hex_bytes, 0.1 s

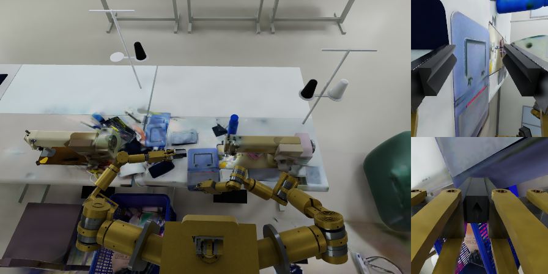R -80 1361 438, -53 82 23, 75 58 -32, 0. L -169 1325 655, 90 35 27, 36 -93 1, 55. Camera 1381, -2 86 51, 100 2 0

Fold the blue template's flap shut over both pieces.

7E780D7FB800800800FFF80080080080080080061D
